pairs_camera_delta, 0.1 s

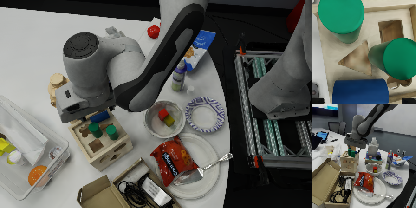R -180 26 664, -12 50 86, -88 35 -33, 76. Camera 777, 1 -45 -89

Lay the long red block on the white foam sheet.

position x=+47 y=-37 z=-42 rotation rx=-0.2 ry=+0.6 rz=-1.8 grip=-6
